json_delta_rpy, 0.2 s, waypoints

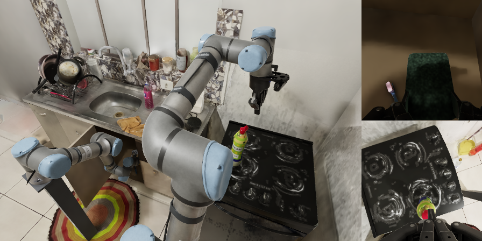R 615 -493 1086, -2 -18 -98, -100 10 1, 0. L 650 375 73, 58 24 -78, 39 -92 0, 66. Camera -116 -616 1628, 62 43 -66, 57 -82 0

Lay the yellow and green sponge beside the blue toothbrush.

{"right": {"position": {"x": -0.1, "y": -0.1, "z": 0.0}, "rotation": {"roll": 0.0, "pitch": 0.1, "yaw": 0.1}}, "left": {"position": {"x": 2.7, "y": -0.5, "z": -2.9}, "grip": 0.28}}
